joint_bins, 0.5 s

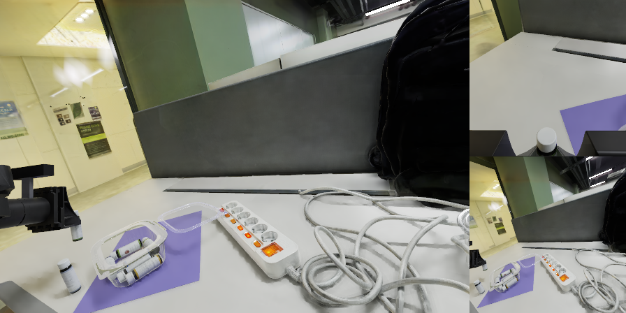R joints 51 114 59 32 22 14, 365 370 122, 82 43 -37, 44 -90 -7, 20. Camera 148 -328 329, 81 54 -23, 50 -84 -22

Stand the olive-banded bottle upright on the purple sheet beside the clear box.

141 179 145 203 135 102 0
